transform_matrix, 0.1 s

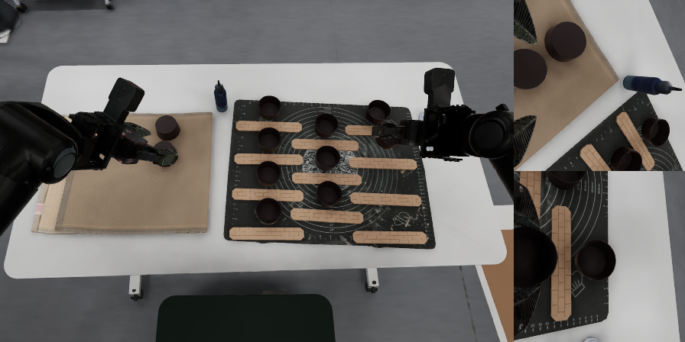R 574 -360 67, 48 9 -87, -1 -99 -11, 62. L 536 197 86, 40 -38 -83, -62 -78 6, 79. Camera 152 -1 854, 38 -3 -93, -2 -100 2
right matrix: 0.879 -0.011 0.477 0.574 -0.061 -0.994 0.090 -0.360 0.473 -0.108 -0.874 0.067; gripper: 0.062
left matrix: 0.677 -0.618 0.400 0.536 -0.490 -0.783 -0.382 0.197 0.549 0.062 -0.833 0.086; gripper: 0.079

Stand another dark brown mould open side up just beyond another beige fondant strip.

right matrix: 0.869 0.019 0.494 0.572 0.003 -0.999 0.032 -0.361 0.494 -0.026 -0.869 0.055; gripper: 0.051
left matrix: 0.679 -0.619 0.396 0.538 -0.525 -0.786 -0.328 0.203 0.514 0.015 -0.858 0.080; gripper: 0.080
